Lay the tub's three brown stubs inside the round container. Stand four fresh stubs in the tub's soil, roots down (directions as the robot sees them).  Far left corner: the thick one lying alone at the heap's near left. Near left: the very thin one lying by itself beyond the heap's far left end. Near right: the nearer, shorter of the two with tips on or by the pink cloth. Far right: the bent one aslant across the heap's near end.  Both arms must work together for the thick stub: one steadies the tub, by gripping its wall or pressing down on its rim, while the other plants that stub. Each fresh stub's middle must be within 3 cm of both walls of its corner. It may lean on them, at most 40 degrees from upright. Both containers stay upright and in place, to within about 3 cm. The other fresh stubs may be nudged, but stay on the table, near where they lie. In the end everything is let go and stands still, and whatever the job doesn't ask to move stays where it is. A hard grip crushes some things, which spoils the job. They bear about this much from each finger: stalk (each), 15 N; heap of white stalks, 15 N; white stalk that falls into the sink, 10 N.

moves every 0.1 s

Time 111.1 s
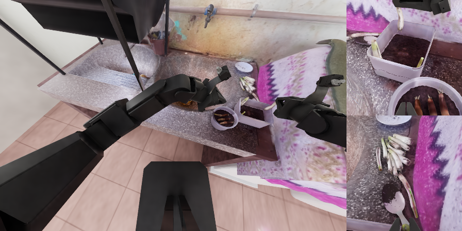C560 R603574310520546586598498478008e646515238 L549572305593538498498500400001e434580287

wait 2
R500505501503499498500
R501509502505499496500
R501512500501500497500
R501508500
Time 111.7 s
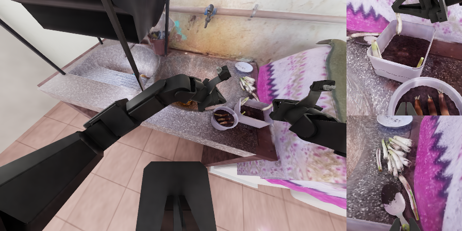C560 R603577311521541589598496479008e646517241 L549572305593538498498500400001e434580287

R501506500
R502508499 L500500500500500500504
R500505500
R500506500
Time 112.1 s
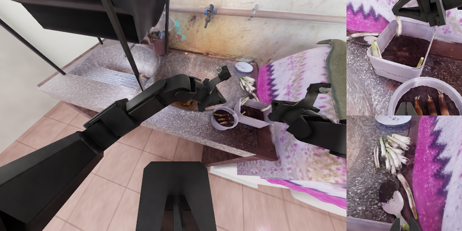C560 R603579311522541589597495478008e646518242 L549572305593538498498500400001e434580287

R499507500
R498507499 L500500500500500500504
R499503499
hold
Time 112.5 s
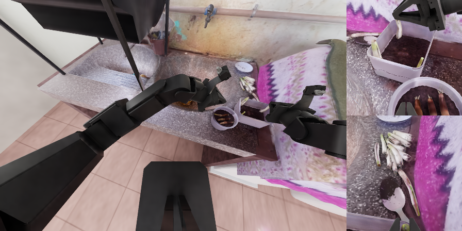C560 R603581310522541589598496478008e646519243 L549572305593538498498500400001e434580287

hold
hold
R501500500500500500512
R500500500500500500512 L500500500500500500504
R501499500500500500507
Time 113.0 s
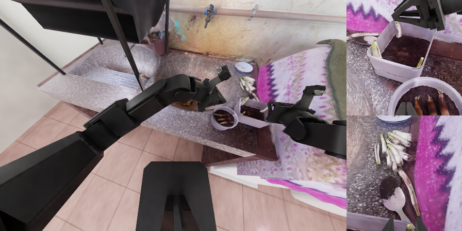C560 R603581310521541588598496478018e646519243 L549572305593538498498500400001e434580287

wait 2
R501498501 L500499500500500500504
R500494495 L500499500500500500504
R498489488
R495487501495500502500
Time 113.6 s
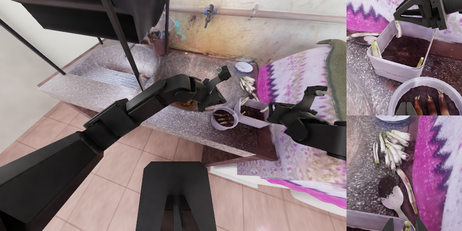C560 R603582308522546586597495478018e646518243 L549572305593538498498500400001e434580287

R492487517489499506500 L500500500500500500504
R493484537495499504500
R496495541495500503500 L500500500500500500504
R497503538495500503500 L500499500500500500504
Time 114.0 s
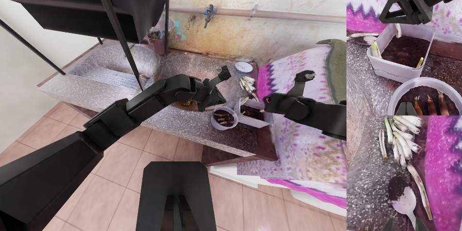C560 R600581318518560578598498479018e644517248 L549572305593538498498500400001e434580287

R501501539497500502500
R502506537495499502500
R501505537496498501500
R502507535498498500500
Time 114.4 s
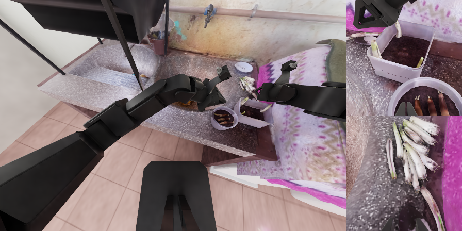C560 R600584332513566574598500483018e642517255 L549572305593538498498500400001e434580287

R502508535500497499500
R502508532500497499500
R503503521e496507509 L500500500500500500504
R503502517501499499500e498507505 L500500500500500500504
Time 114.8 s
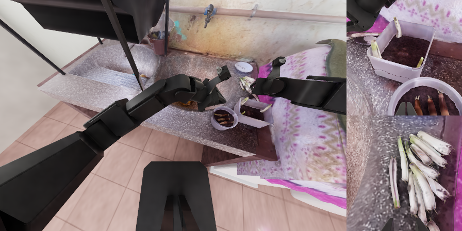C560 R600587342510566574599499487018e640518261 L549572305593538498498500400001e434580287

R499507514500497501500
R499510513499497500500 L500500500500500500504
R501508511500498499500 L500500500500500500505
R500508508
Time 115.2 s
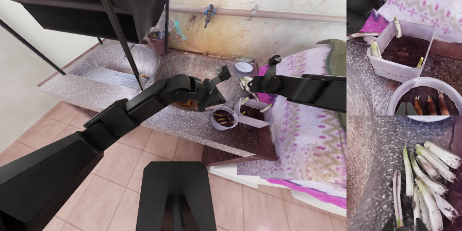C560 R600589347508565575600500490018e639519262 L549572305593538498498500400001e434580287

R499508506499498500500
R497507506
R499507506499498499500
R498507506
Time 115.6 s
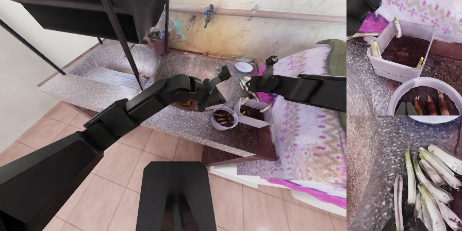C560 R600591349506566575600500493018e638520264 L549572305593538498498500400001e434580287

R499506504
R499504501
R497503499
R497503499
R496503499
R497503499
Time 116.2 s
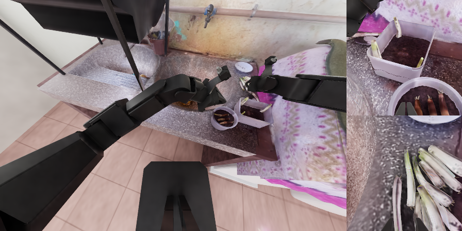C560 R600591350506566575600499493018e638520265 L549572305593538498498500400001e434580287

R497502499
hold
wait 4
R498502499500499500500
R497505499500498500500
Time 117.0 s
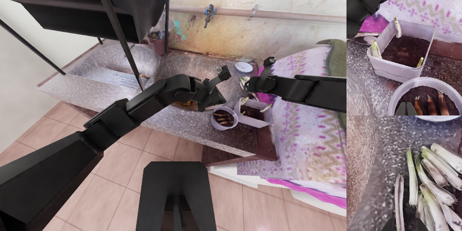C560 R600592350505566575600499494018e638521265 L549572305593538498498500400001e434580287

R497507498
R499506499500499500500
R500506500
R502507501
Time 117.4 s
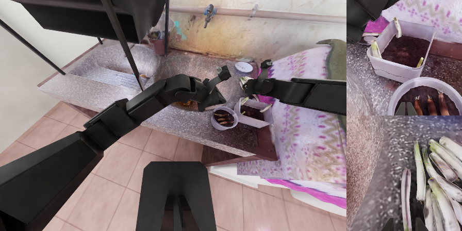C560 R598595349503566575600499496018e637522266 L549572305593538498498500400001e434580287

R502508501
R503508501
R503508501
R503508501
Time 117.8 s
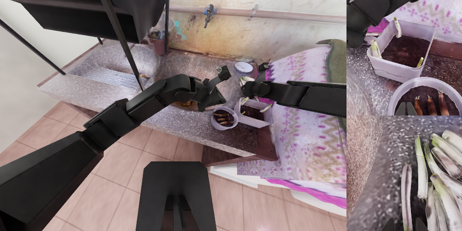C560 R598598349503566575600499496018e637523266 L549572305593538498498500400001e434580287

R502505500
R503502501
R503500501
R503500501
R503500501
R503500501
R503500501
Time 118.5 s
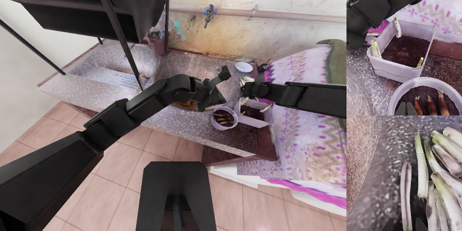C560 R598599350503566575600499496018e637524267 L549572305593538498498500400001e434580287

hold
R501502500
R500500500
hold
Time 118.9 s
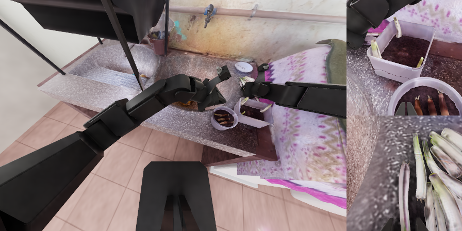C560 R599599350504566575600499496018e637524267 L549572305593538498498500400001e434580287

hold
hold
R499500500500500500489
R499500500500500500489
hold
